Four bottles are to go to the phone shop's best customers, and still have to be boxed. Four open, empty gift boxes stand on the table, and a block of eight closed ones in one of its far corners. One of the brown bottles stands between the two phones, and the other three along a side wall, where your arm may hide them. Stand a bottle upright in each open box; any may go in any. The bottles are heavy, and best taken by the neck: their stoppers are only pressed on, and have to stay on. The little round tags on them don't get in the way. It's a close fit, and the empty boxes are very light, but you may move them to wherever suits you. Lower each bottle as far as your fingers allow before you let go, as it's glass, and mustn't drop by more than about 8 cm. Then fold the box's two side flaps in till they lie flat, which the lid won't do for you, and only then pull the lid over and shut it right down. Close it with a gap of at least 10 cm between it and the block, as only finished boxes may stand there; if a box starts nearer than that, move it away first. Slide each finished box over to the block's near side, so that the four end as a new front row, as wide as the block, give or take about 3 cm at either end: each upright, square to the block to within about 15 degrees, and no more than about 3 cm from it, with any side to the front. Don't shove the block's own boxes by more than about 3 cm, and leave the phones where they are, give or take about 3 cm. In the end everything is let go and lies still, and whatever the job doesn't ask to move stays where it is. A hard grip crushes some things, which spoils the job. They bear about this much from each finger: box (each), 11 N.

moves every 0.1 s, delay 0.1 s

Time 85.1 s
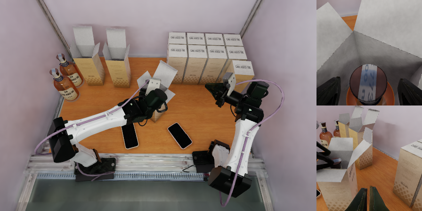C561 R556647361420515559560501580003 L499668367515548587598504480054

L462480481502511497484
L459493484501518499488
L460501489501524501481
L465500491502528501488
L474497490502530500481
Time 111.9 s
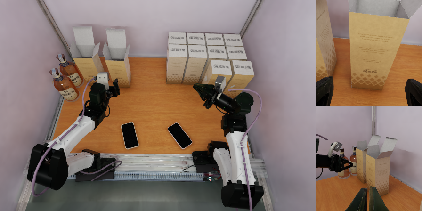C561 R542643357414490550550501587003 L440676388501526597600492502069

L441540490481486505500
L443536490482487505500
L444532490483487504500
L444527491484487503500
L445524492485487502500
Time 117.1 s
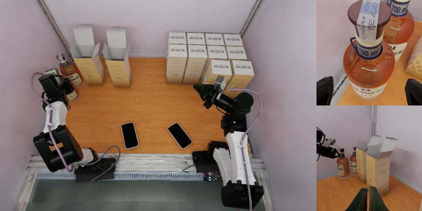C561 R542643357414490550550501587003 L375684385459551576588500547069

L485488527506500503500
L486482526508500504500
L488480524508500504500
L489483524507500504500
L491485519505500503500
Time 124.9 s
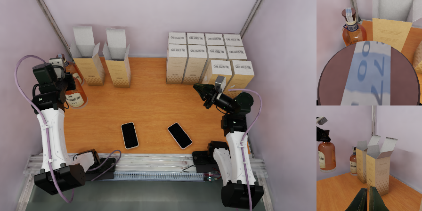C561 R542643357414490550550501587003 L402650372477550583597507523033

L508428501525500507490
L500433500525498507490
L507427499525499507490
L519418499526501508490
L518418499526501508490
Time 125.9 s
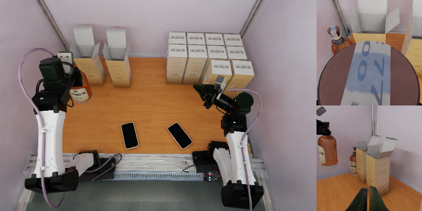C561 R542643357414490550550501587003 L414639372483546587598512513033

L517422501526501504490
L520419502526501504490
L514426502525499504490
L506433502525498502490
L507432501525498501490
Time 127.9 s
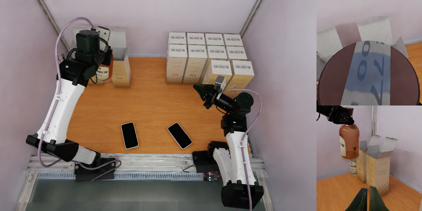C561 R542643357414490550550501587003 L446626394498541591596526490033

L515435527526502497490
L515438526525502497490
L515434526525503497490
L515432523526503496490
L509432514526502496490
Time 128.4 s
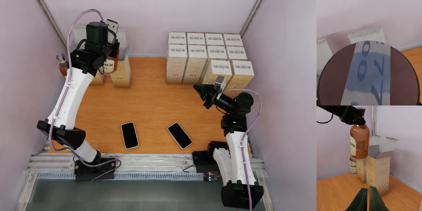C561 R542643357414490550550501587003 L452627405500542591595529487033

L507431510526501496490
L506433509525501496490
L507434511524501495490
L507436509524501495490
L506438507523501495490
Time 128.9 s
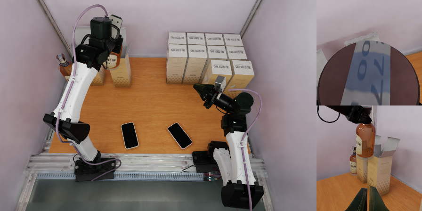C561 R542643357414490550550501587003 L455625410502539592594530485033

L505440504522501496490
L505441505522502496490
L505442506522502496490
L505443504521501496490
L504443503521501495490
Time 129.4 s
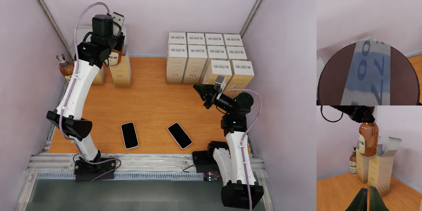C561 R542643357414490550550501587003 L456624413503538592594531484033

L503443502521501495490
L501445499520500495490
L501445498520500495490
L501445498520500495490
L501445498520500495490
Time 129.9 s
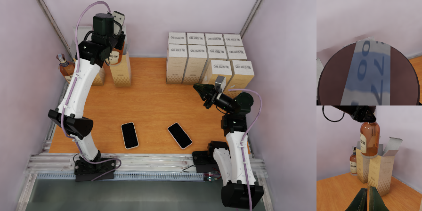C561 R542643357414490550550501587003 L457624414503538593594531484033

L501445499520500495490
L499448499520500495490
L498454501518499495490
L498461501516499496490
L497466500514499496490
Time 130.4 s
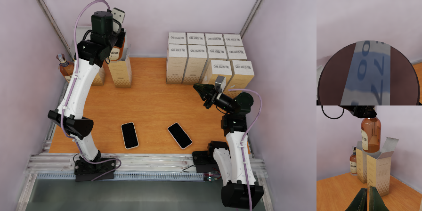C561 R542643357414490550550501587003 L458618414505532595594532485033

L497469499512499496490
L497473499510499496490
L497479499508499497490
L498486500506499498490
L501493502504500498490
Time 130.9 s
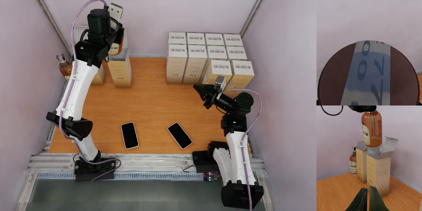C561 R542643357414490550550501587003 L457611413505524597594531488033

L502497503
L502501504
L503503505
L503503504
L503500503
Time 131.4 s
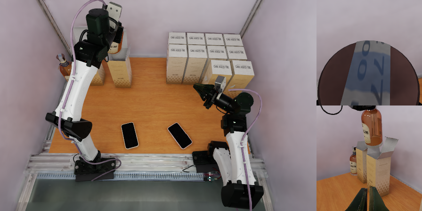C561 R542643357414490550550501587003 L457610413504522598595531489033

L502498502
L502496502
L502496502
L503496502
L504490505505502498490
L506484508509503496490
L506489513510503496490
L506496518509503497490
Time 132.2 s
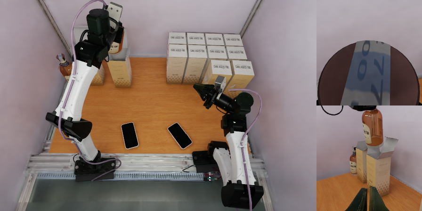C561 R542643357414490550550501587003 L458610414506520598595530488033

L502507520507503498490
L498511520506502498490
L494513518506500498490
L491512513506498499490
L491507505507497498490
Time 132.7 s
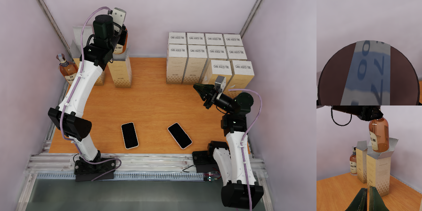C561 R542643357414490550550501587003 L459621422508520598595529486033

L491503499507497498490
L492498491506496497490
L494495486505496497490
L500497481501497496490
L505505479496498496490
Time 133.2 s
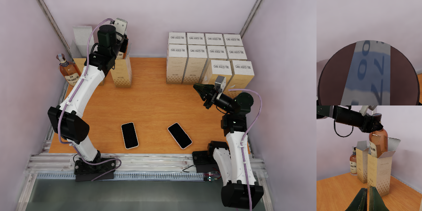C561 R542643357414490550550501587003 L458631422506523597595530487033

L508506482492501493490
L509508485489503491490
R504501501499501498500 L501509491486503489490
R508503502498502496500 L496509495484502489490
R518506504495504492500 L493505499484502488490
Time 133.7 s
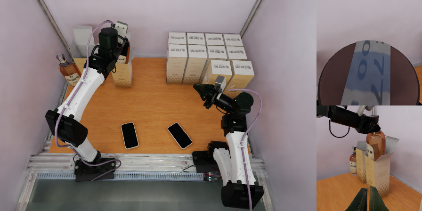C561 R543643357414491551551501586003 L461634417509529595596522484033

R525507505492505489500 L489503506486500489490
R528510505489505487500 L487507511487499490490
R527517504487503487500 L487514512487499491490
R518521501487500490500 L490516513488500491490
R511522497488498493500 L491515514490500491490
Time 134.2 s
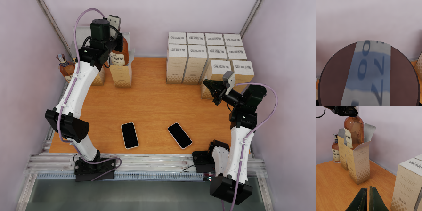C561 R554642362422505562562497579003 L456631418512537592598511483033

R502518492491496496500 L492513516494500492490
R497510490495495498500 L492511516497500493490
R495504490498496500500 L491516515497499494490
R495501492499496501500 L491522515497499495490
R495498493500496502500 L492531515497499495490
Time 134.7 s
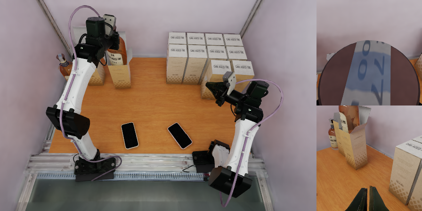C561 R557648363423516561562500578003 L451634421513540591598505483033

R496498494500496502500 L494539515497499495490
R496497495500497502500 L496543511497500496490
R497497496 L497539506499500495490
R498497498 L498532503502500495490
R499497499 L499526501505499495490
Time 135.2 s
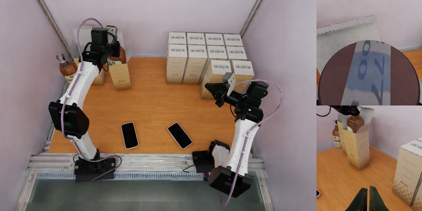C561 R556648361421515559560501580003 L449654425512547588599505484033

R500498500 L499517498507498494490
L500511497508497494490
L506504491507496494490
L512500485505496494490
L519496476503496495490
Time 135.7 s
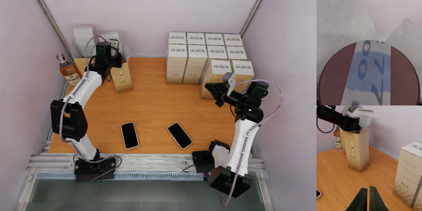C561 R556647361420515559559501580003 L448669424511547588599504486033

L527494469502497495490
L531493465501498496490
L531494465500498496490
L528496467500497496490
L523499467499495497490
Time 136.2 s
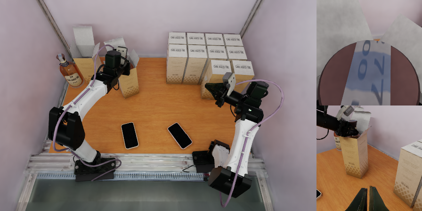C561 R556647361420514559559501580003 L461669412514545588599503483033

L521502467499494498490
L521503467498494498490
L521504467498494499490
L521505467497494499490
L519507466497494500490
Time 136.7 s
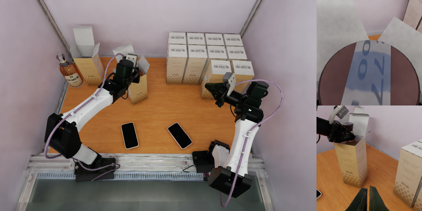C561 R556647361420514559559501580003 L475667400516543589598502482033

L518509466496493500490
L517510466496493501490
L516511467496492501490
L514511468496492502490
L510510471496492502490
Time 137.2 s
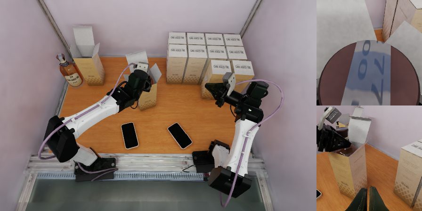C561 R556647361420514559559501580003 L488667388518542589598501479033

L504510478497492502490
L500509483497492503490
L498509488497492503490
L497509490497492503490
L497509491497493503490
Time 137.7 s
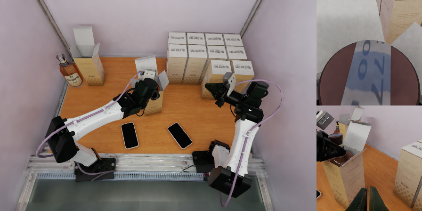C561 R556647361420514559559501580003 L496668380520542588598499479033

L495509494497494504490
L495510497497494504490
L495511498497495504490
L496513498496495504490
L497514497496496504490
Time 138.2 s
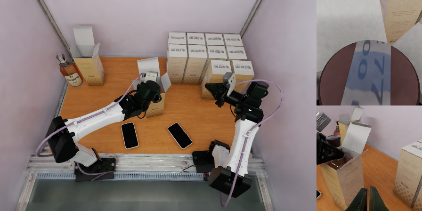C561 R556647361420514559559501580003 L498668378521543588598498478033

L497515498496496505490
L496517499496496506490
L495516500496495506490
L494517500496495506490
L494516500496495506490
L494516500496495506490
L494517500496495506490
L494516500496495506490
L494516500496496505490
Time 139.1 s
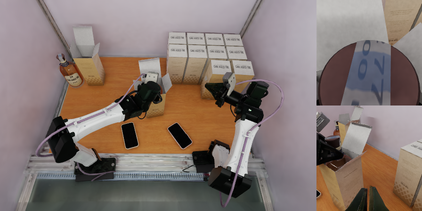C561 R556647361421515559560501580003 L499668377521543588597498478033

L494513501497496505490
L495507501498497504490
L496502501499498502490
L497502500
L498502500
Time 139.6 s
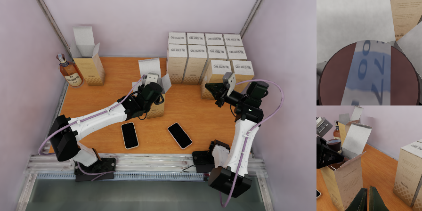C561 R556647361421515559560501580003 L498671377517546587598500481033

L498502500
L498502500
L499502500
hold
hold
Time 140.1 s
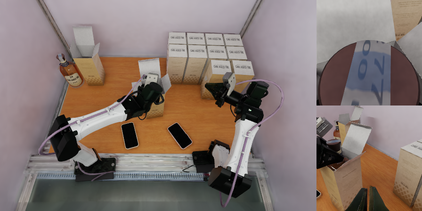C561 R556647361421515559560501580003 L497672377516546587598501481033

L499501500500500501524
L500501500500500501524
L500501500500500501522
L500512496497502503500
L498522494494503506500
L498523494494503506500
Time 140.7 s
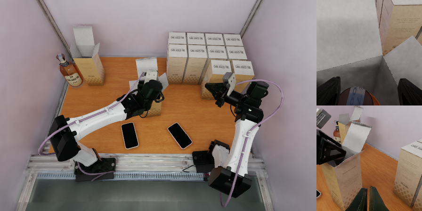C561 R556647361421515559560501580003 L498666379515540590599497484055

L498522494494503506500
L498519491495503505500
L498511489496503503500
L497499483498502501500
L497489477
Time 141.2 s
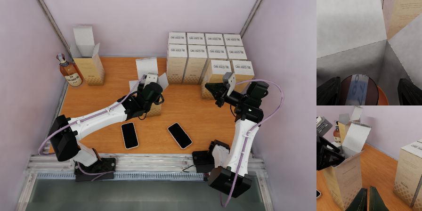C561 R556647361421515559560501580003 L497671377515545588598502483055

L494481469
L490479466500500499500
L482481470500501499494
L476484474500504499494
L468488482500510499485
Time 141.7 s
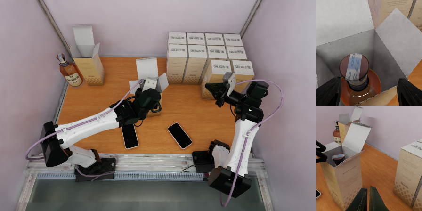C561 R556647361421515559560501580003 L496664365521545587597501476052

L466493486500516500488
L466495491500522501480
L469496492501526501487
L486498494501523500492
L493498492501524500488
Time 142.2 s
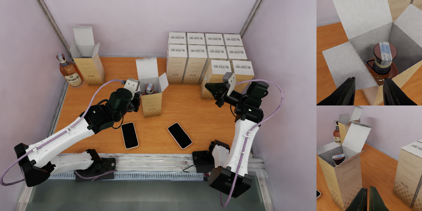C561 R556647361421515559560501580003 L479661361534544583592500462027

L498498492501524500488
L495499493501523500492
L496497494501518499500
L500497492501518499493
L502500492500516499493
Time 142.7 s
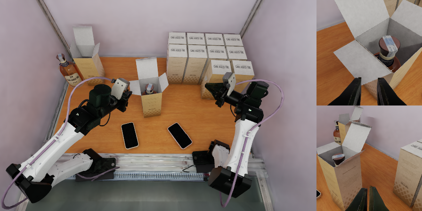C561 R556647361421515559560501580003 L473659359549543576583501445014

L499502494499514499495
L498501494499513499500
L499500494499513499500
L501500494499510499500
L501499494500510499500
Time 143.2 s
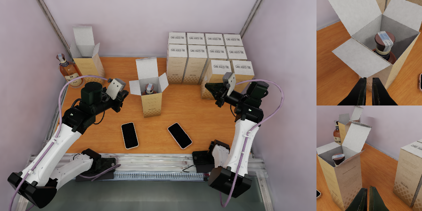C561 R556647361421515559560501580003 L470659358558543569577501436006

L500497494500510499500
L499496496500508498500
L501497497500507498500
L505496497500506498500
L505496498501505498500
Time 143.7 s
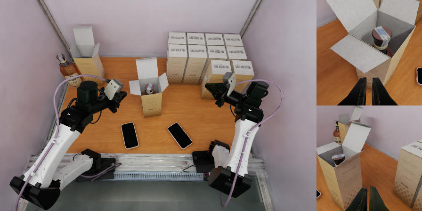C561 R556647361421515559560501580003 L469660357562544565572500431006

L504496499501503499500
L503496500
L502496501
L502496501
L501496502
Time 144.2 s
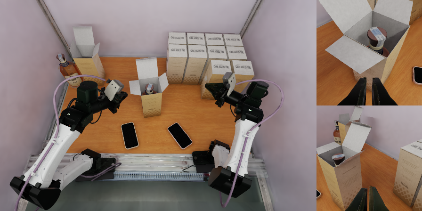C561 R556647361421515559560501580003 L470660356564543563570500429006

L501497502
L500496502
L500496502
L500495502
L500496501
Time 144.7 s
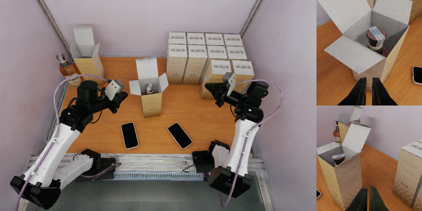C561 R556647361421515559560501580003 L470660356565543563570500428006

L500497501
L500498501
hold
hold
hold
hold
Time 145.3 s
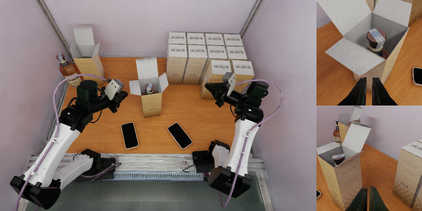C561 R556647361421515559560501580003 L470659357565543563570500428006

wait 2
R500503505499502498500 L499503501500501501500
R501505511498505496500 L499506503500502502500
R494510517495507493500 L497513509498502504500
R487515522493507492500 L497520513497502505500
R480519525492506490500 L495528519495502507500
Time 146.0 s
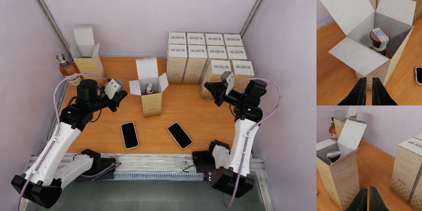C561 R554649363423519560562501579003 L469660359564544563570501429006

R478522529491507488500 L493532521494501508500
R477524531490508487500 L490535524493500508500
R477524530490508486500 L489534525494499508500
R477518529492508486500 L495530524494498506500
R478512529494508486500 L502525522494497505500
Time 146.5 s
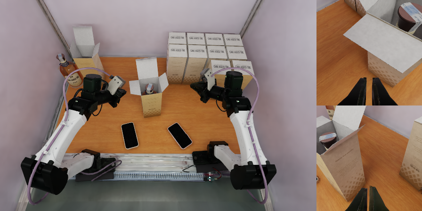C561 R542662371426541553561506579003 L465673368557556560572501431006

R477510528495507487500 L513517514494497504500
R476510528495506487500 L520510508494497503500
R474509526495506488500 L525494502494498502500
R472508524495506489500 L525481500494497502500
R471501516497506492500 L520470501495496501500
